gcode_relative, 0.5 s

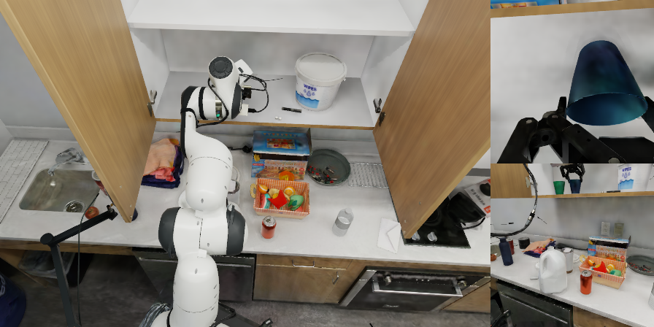R 769 257 583, 58 19 -79, -31 95 0, 81. Camera -104 -195 1374, 58 26 -77, 42 -91 0

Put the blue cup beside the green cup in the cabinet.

G91 G1 X0.2 Y0.0 Z-0.4 A0.1 B0.1 C0.2 S61.2
